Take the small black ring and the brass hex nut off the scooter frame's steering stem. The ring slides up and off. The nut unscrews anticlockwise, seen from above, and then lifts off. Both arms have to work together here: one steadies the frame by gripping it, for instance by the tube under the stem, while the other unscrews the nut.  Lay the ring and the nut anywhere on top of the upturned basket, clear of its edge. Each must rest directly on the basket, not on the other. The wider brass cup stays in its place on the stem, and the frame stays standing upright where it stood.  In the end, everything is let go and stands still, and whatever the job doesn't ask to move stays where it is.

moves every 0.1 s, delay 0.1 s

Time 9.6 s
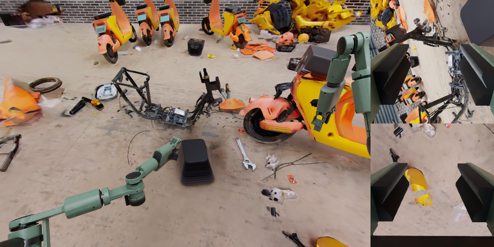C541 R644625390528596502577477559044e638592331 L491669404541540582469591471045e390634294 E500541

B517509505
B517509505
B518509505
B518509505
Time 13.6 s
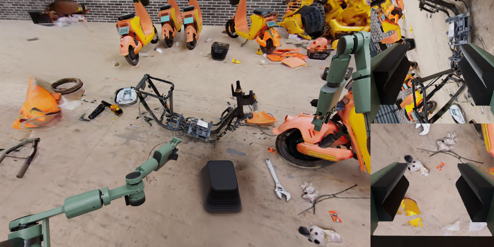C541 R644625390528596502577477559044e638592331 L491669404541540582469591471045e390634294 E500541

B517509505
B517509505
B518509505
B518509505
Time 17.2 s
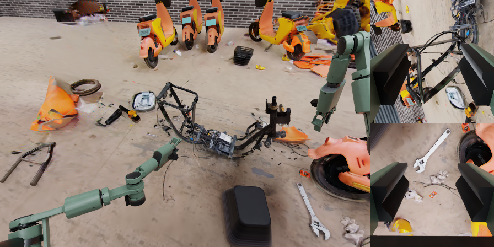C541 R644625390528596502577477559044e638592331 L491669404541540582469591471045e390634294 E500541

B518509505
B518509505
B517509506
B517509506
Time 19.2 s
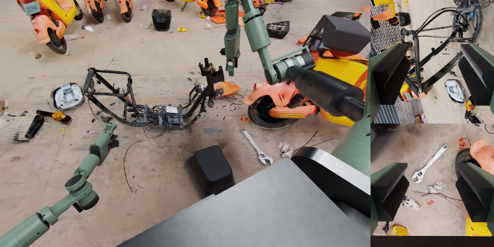C550 R559623437524596514542477588044e579590383 L415667381500540592485591460045e375632237 E473550

B506501500
B511501500
B515502500
B518502500
B519502500
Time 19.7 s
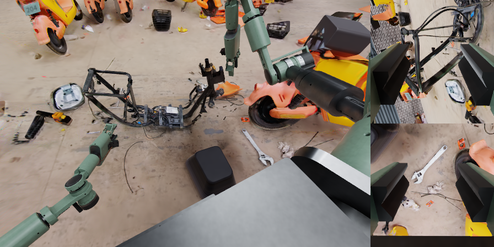C550 R559623437524596514542477588044e579590382 L415667381500540592485591460045e375632237 E473550

B520502500
B520502500
B520502500
B520502500
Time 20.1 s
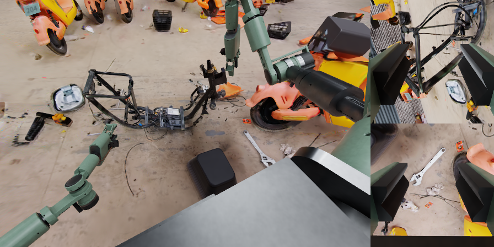C550 R559623437524596514542477588044e579590382 L415667381500540592485591460045e375632237 E473550

B519502500
B519502500
B519502500
B519502500
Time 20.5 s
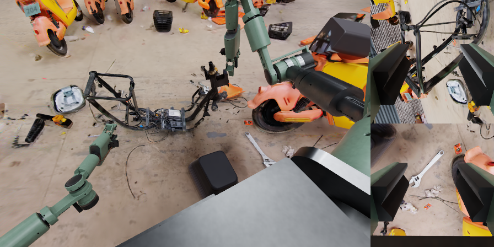C550 R559623437524596514542477588044e579590382 L415667381500540592485591460045e375632237 E473550

B519502500
B519502500
B520502500
B520502500
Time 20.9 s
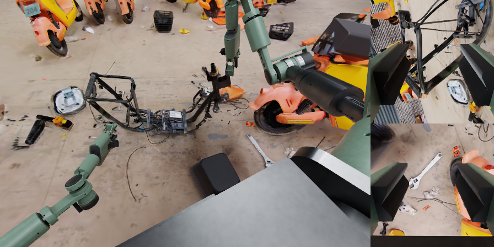C550 R559623437524596514542477588044e579590382 L415667381500540592485591460045e375632237 E473550

B520502500
B520502500
B519502500
B519502500
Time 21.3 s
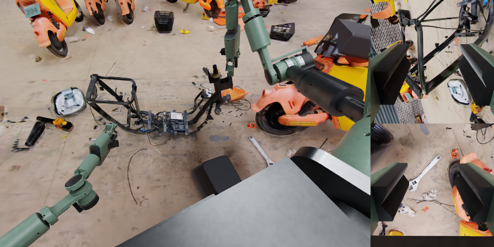C550 R559623437524596514542477588044e579590382 L415667381500540592485591460045e375632237 E473550

B519502500
B519502500
B519501500
B520501500
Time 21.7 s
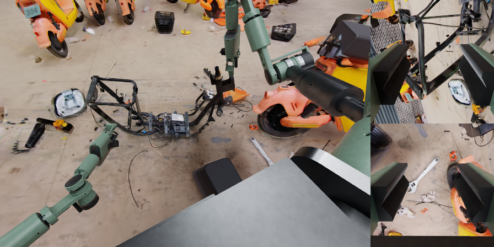C550 R559623437524596514542477588044e579590382 L415667381500540592485591460045e375632237 E473550

B520502500
B520502500
B520502500
B519502500
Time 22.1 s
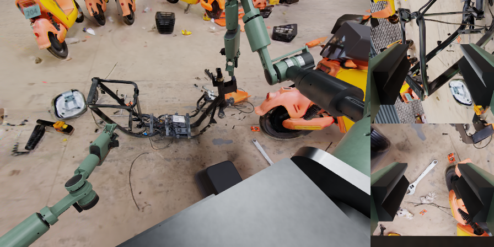C550 R559623437524596514542477588044e579590382 L415667381500540592485591460045e375632237 E473550

B519502500
B519502500
B519502500
B519502500
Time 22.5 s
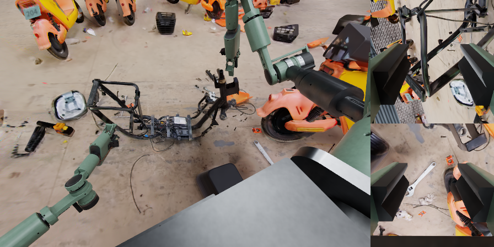C550 R559623437524596514542477588044e579590382 L415667381500540592485591460045e375632237 E473550

B520502500
B520502500
B520502500
B519502500
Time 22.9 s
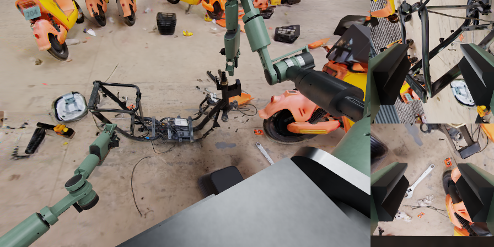C550 R559623437524596514542477588044e579590382 L415667381500540592485591460045e375632237 E473550

B519502500
B519502500
B519502500
B520502500
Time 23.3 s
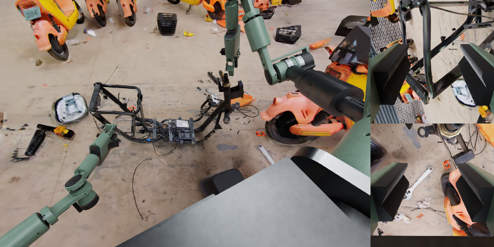C550 R559623437524596514542477588044e579590382 L415667381500540592485591460045e375632237 E473550

B520502500
B520502500
B519501500
B519501500
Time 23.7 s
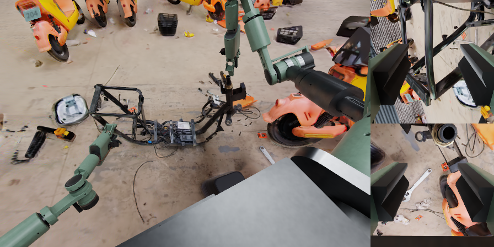C550 R559623437524596514542477588044e579590382 L415667381500540592485591460045e375632237 E473550

B519502500
B519502500
B520502500
B520502500
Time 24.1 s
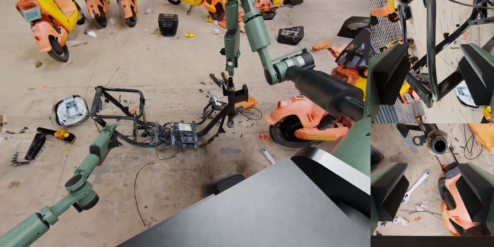C550 R559623437524596514542477588044e579590382 L415667381500540592485591460045e375632237 E473550

B515501500
B510501500
B505501500
hold
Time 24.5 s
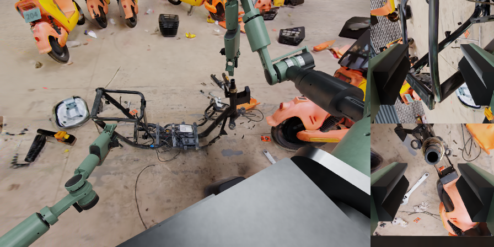C550 R559623437524596514542477588044e579590382 L415667381500540592485591460045e375632237 E473550

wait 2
R501505500
R502509501500499500500
R503517503
R505525504500498499500
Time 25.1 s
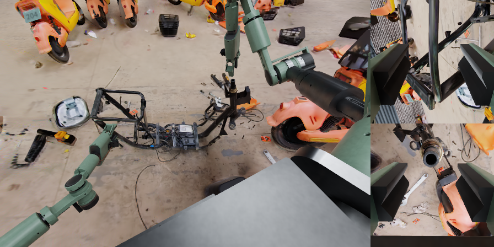C550 R559626439524596515541476588044e580592381 L415667381500540592485591460045e375632237 E473550

R506528504
R506528504
R506526504
R506524503
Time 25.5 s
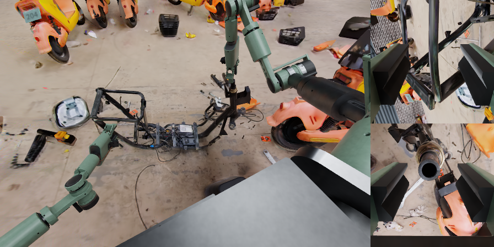C550 R562637441524596515540476589044e583597378 L415667381500540592485591460045e375632237 E473550

R506522503
R505521502
R504514501
R502509501
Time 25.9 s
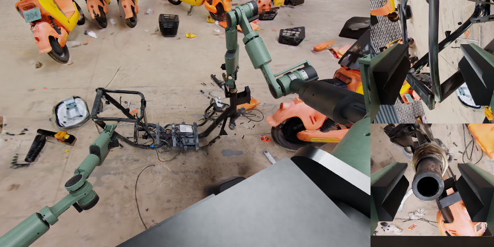C550 R564645442524596515540476589044e585600376 L415667381500540592485591460045e375632237 E473550

R501505501
hold
hold
hold
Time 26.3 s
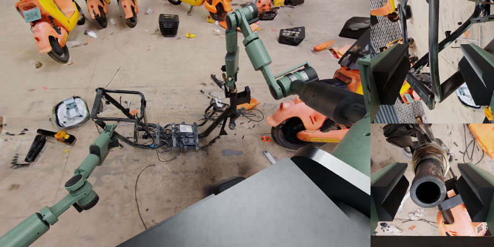C550 R564646442524596515540476589044e586601376 L415667381500540592485591460045e375632237 E473550

hold
R500502500
R501503500
R502506499
R502508499
R502507500
R501505500
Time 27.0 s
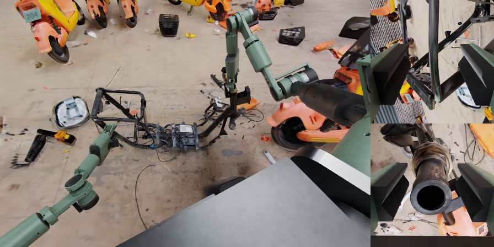C550 R565649442524596515540476589044e586602375 L415667381500540592485591460045e375632237 E473550

R500502500
hold
R500501500500500500477
R500501500500500500477
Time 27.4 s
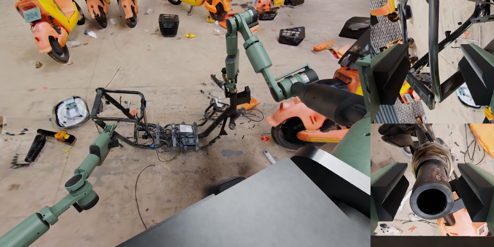C550 R565649442524596515540476589035e587603375 L415667381500540592485591460045e375632237 E473550

R500500500500500500486
hold
hold
hold
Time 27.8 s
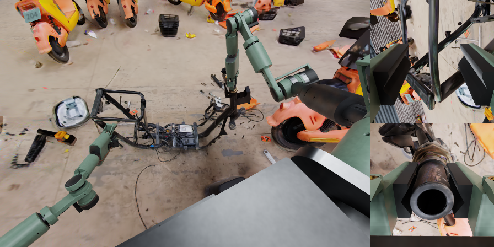C550 R565649442524596515540476589025e586602375 L415667381500540592485591460045e375632237 E473550

R500500500500500500506
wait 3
R499497499
R498494499
R497488498
R496482496
R494477496
R493474496
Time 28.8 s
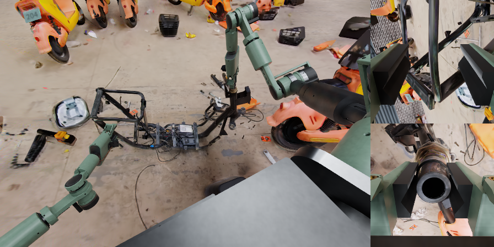C550 R563643440524596515540476588025e585600376 L415667381500540592485591460045e375632237 E473550

R493473495
R493472495
R495476488
R497480483
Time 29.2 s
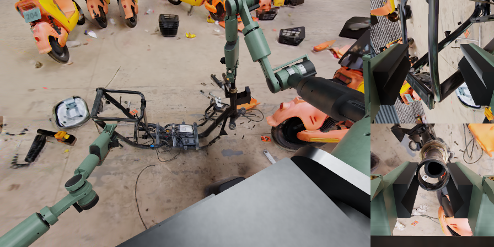C550 R560631437524596515540476589025e583596379 L415667381500540592485591460045e375632237 E473550

R500490473
R502497464
R505509457500500501500
R506519453499499502500
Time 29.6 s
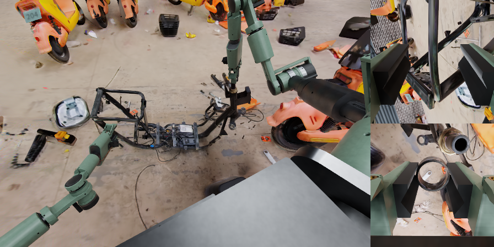C550 R560629423523596516540476588025e585601375 L415667381500540592485591460045e375632237 E473550

R507529452498499503500
R506536453498500503500
R506541452497499503500
R507542452497499503500
